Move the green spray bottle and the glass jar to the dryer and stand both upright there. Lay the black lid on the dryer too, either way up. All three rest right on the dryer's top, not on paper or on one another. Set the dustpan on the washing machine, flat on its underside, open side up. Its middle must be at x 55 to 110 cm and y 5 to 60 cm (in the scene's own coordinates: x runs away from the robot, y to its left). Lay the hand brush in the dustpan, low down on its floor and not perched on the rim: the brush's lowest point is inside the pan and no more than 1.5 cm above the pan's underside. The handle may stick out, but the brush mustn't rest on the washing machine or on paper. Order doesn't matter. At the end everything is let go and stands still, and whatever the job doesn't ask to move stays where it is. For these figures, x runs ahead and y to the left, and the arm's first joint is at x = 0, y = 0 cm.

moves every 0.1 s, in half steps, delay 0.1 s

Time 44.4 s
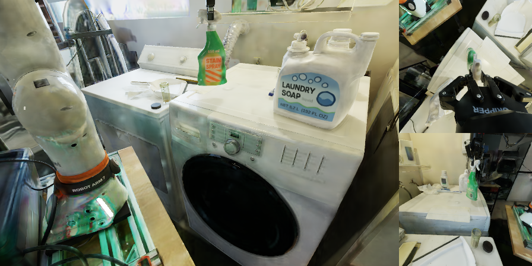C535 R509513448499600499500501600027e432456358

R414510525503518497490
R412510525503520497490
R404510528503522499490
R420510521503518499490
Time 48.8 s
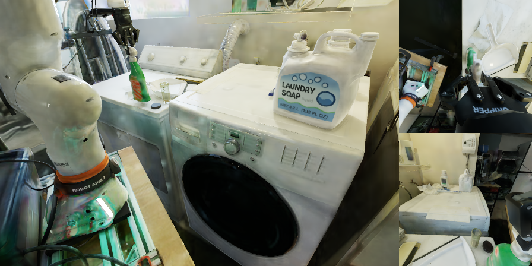C535 R417544492498600499557502582027e426459373

R490532492
R491528490
R491522490
R493518491
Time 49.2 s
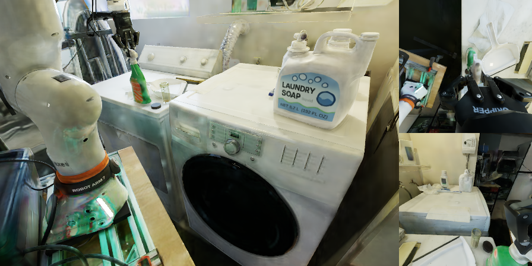C535 R417547492499600499557501582027e426460374

R492514493
R492512493
R493510491
R495506492
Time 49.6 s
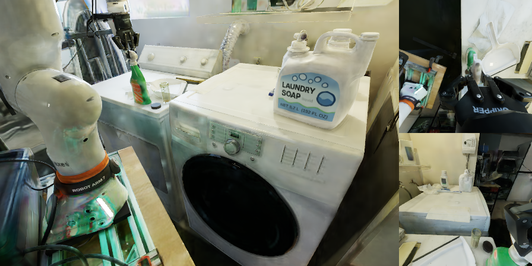C535 R416549492499600500558501581027e426459374

R498502493501500498531
R501502492500500500531
R503502493500500500531
R503504493498500499522
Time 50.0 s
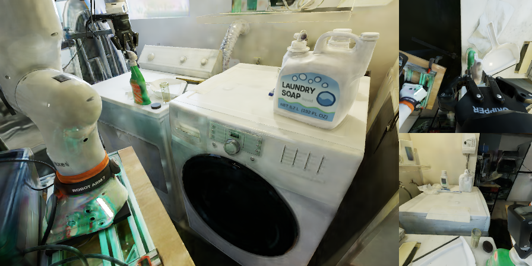C535 R416548491500600501558499581040e426459373

R503506493497500501512
R501506496
R501506496
R501504498
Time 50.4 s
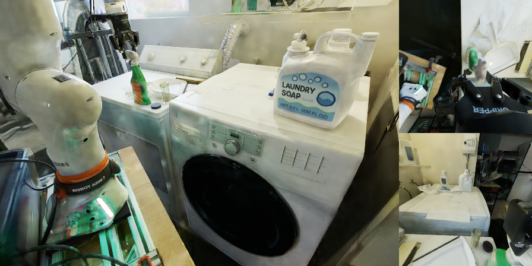C535 R416549491501600500559499581058e425459373

hold
hold
hold
hold
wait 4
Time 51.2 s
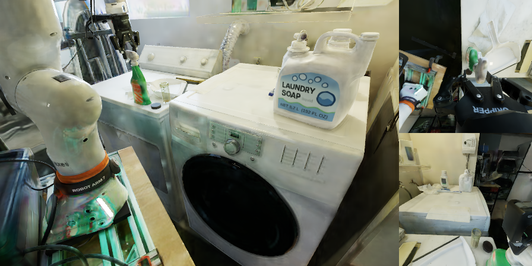C535 R416549490500600500559500581058e425459373

hold
R501468503
R503436503
R527406519502492505500
R549384533505486508500
R571416544508480514500
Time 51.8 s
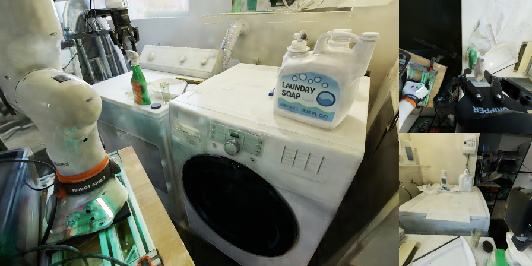C535 R417542492499600500557500582058e426459373

R582458550509478516500
R580498553508476518500
R567532561506476519500
R552550573508474520500
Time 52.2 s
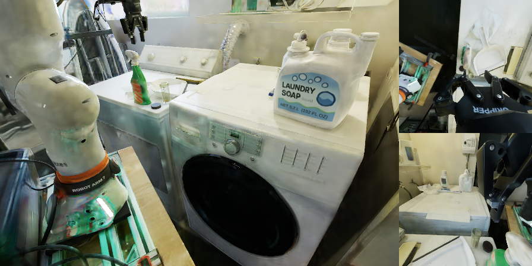C535 R429535497491600504548501588058e430460374

R542558582509474521500
R520566584511474521500
R503568584512476519500
R488570585510478519500
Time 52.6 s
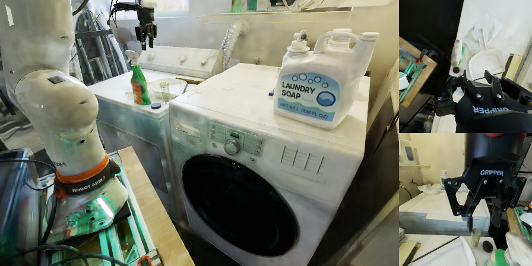C535 R435545505481598505536503593058e437465382

R472568581509480516500
R457566580509480516500
R450566577509482516500
R464544561507488511500
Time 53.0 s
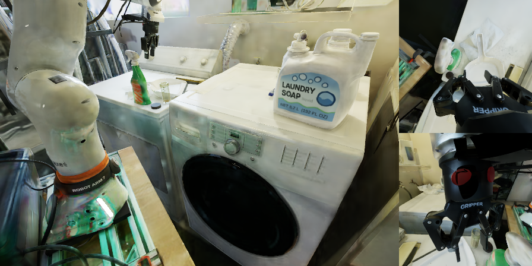C535 R431556513472596505526503597058e443472391

R465544560507488511500
R464548561507488511500
R458556568508486512500
R468546556507490509500
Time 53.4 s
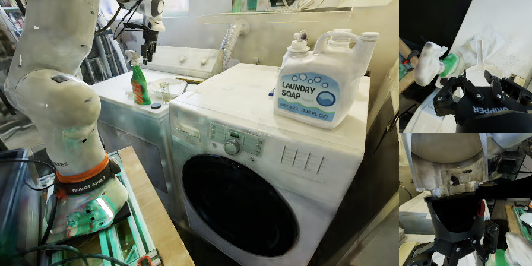C535 R425564519466594504519503598058e445479398

R468554556505490508500
R473556554506490507500
R473558554506490507500
R477556551507492505500
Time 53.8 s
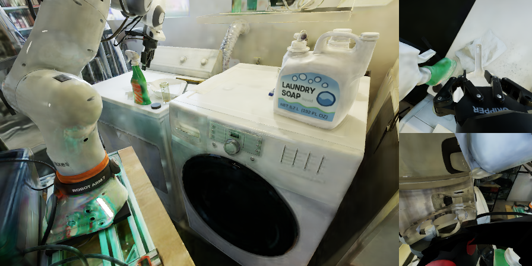C535 R420572524460592502513503599058e446486404

R486550544506494502500
R492544538506496500500
R499536532505498498500
R502530529506498496500
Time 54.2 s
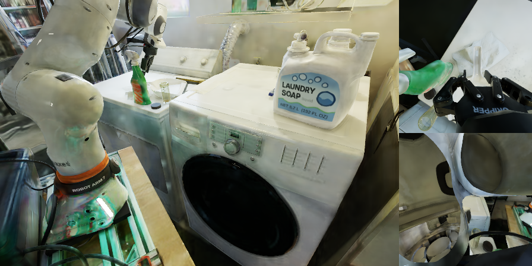C535 R416580527456590502510503599058e447492408

R505524526506498496500
R505522526505498493500
R506522524505498493500
R504524523505500493500
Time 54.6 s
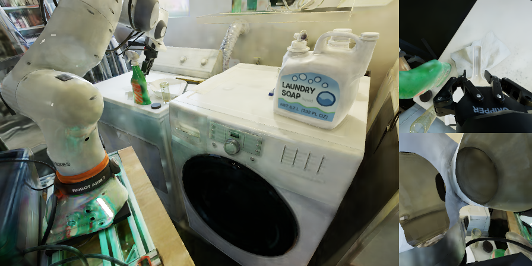C535 R416583528455589502509502600058e447495410

R505522521505500493500
R508516520505500493500
R508510518505500493500
R510506519505500493500
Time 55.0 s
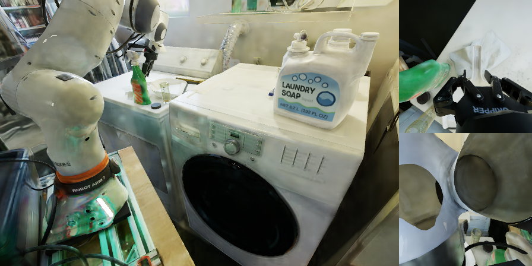C535 R415585528455589502508502600058e447496410

R510504519505500493500
R508504518503500493500
R507506515502500494500
R503506510
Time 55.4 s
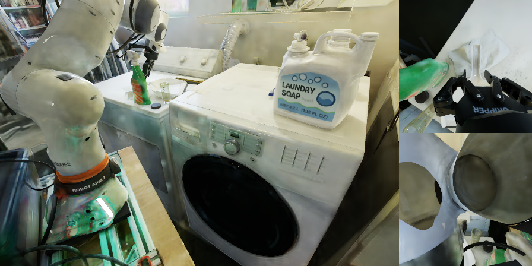C535 R416586530456590503508501600058e447497411

R502504507
hold
hold
hold
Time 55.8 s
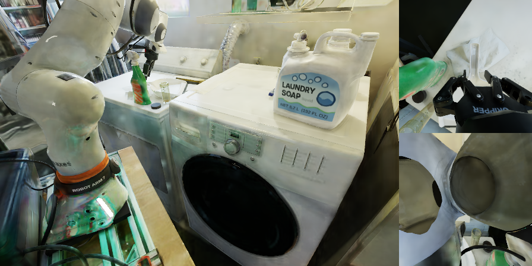C535 R416586531457590503508500600058e446498412

R500498496
R500498496
R500498496
R500498496
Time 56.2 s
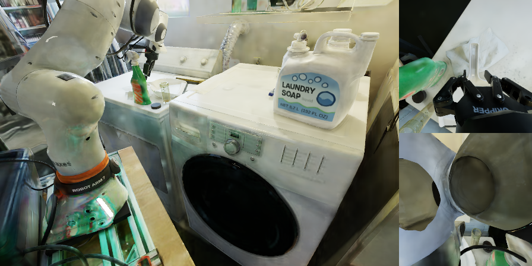C535 R416586531457590504508500600058e446498412

R500498496
R500498496
R500498496
R486522497
R475546497500502500500
R469558497
R470562500
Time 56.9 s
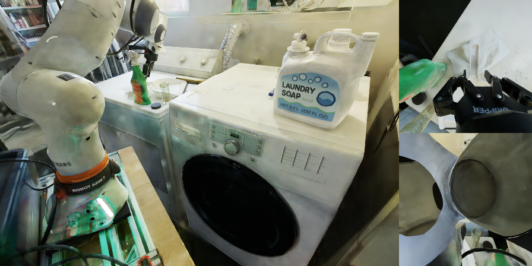C535 R415589531457590503509501600058e446499412

R478550501
R487536501
R495522502
R497516503503504499500
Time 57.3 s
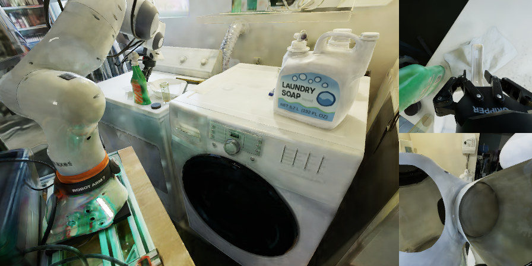C535 R411595531457590503509501600058e445501414

R499512502
R500510500
R500508500
R500508500
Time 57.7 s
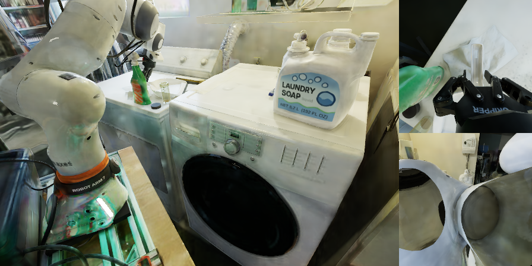C535 R411596531457590504510501599058e445501414

R500506500501500498460
R500506500501500498460
R500506500501500498460
R500504500500500500460
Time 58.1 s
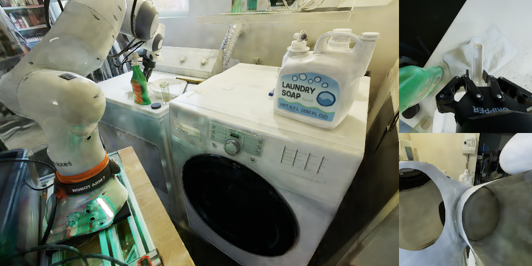C535 R411597531457590504510501599039e445501414

R501502498500500500466
R501502498500500500468
R501502498500500500468
R501502498500500500468
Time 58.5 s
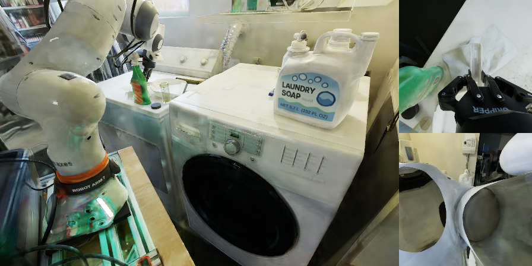C535 R411597531457590504510500599032e444501414

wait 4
R501476498
R501454498
R501426498
R501404496
R498414493
R497434490
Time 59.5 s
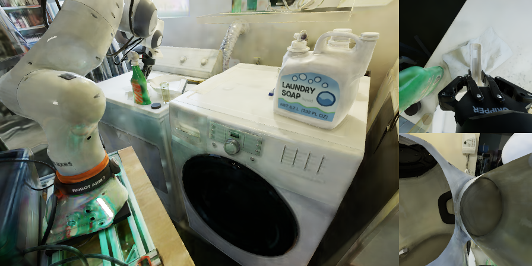C535 R411591532459591506511499599032e444499413

R495458490
R493474489496500505490
R493480489496500505490
R493480489496500505490
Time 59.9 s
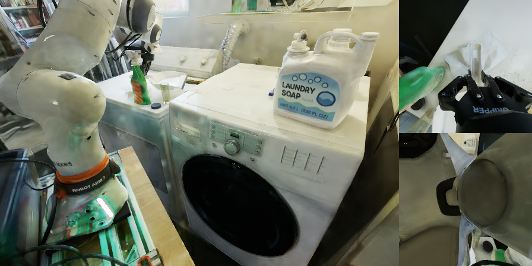C535 R411587532459591506511498599032e443496412

R495480490496498505490
R498482495
R499486497
R499492502
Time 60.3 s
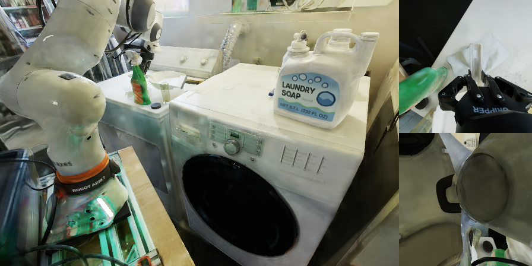C535 R411585531458591504511501599032e443496411

R499498504
R498502506
R498504506
R498504506
R500504506
R500504504
R499504504
R499504504
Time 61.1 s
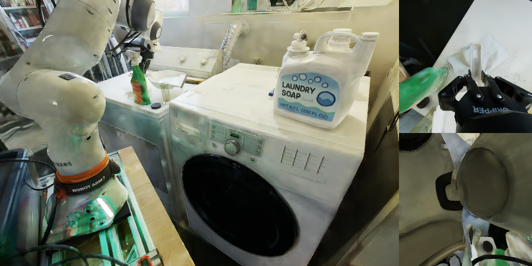C535 R411584531457590504510501599032e444495411

R499504504
R499502504
hold
hold
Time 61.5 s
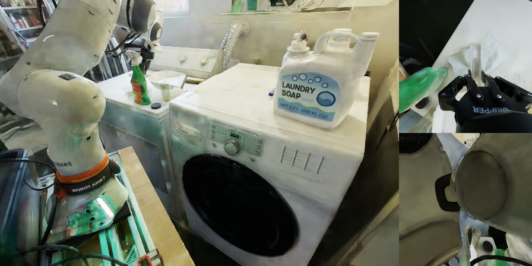C535 R411585531457590504510500599032e444496411

hold
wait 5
R504470500
R509440499
R538406501
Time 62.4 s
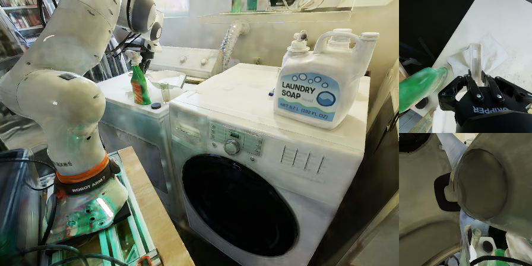C535 R411584531457590504510500600032e444496411

R564384500501504498490
R588406494
R600438488
R604470483498506499490
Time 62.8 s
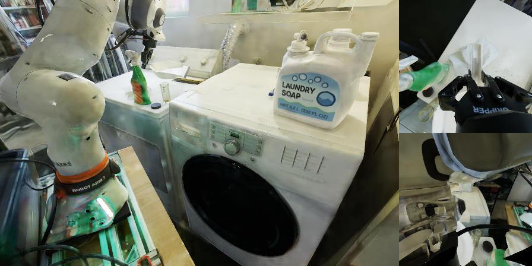C535 R419570532457590505511500599032e445494410

R578492484
R574498474
R572496467500506500490
R580494457500508500490
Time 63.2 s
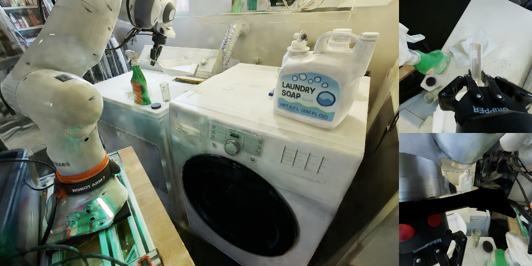C535 R432567531457590505513500599032e449493408

R568494455500506500490
R570494445499508497490
R571496437499508497490
R575496430500510496490
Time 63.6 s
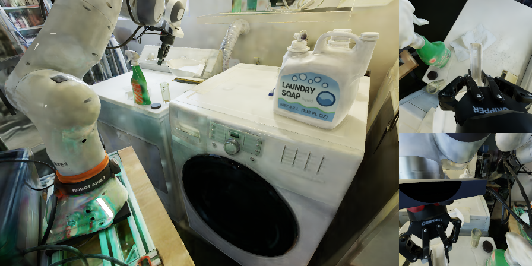C535 R442567527455589507516500599032e453491405

R564498438500508496490
R567498435500510496490
R569500434502510494490
R575500430502512494490
